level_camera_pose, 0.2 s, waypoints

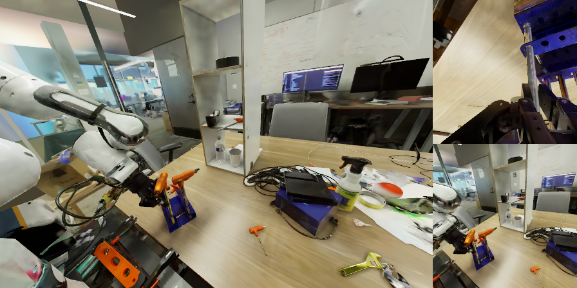R -239 399 374, 55 84 0, -7 5 100, 11. Camera 552, -4 42 91, 99 10 0
R440600344555584500493505600011

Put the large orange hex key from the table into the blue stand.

R440600344554584499493506600000
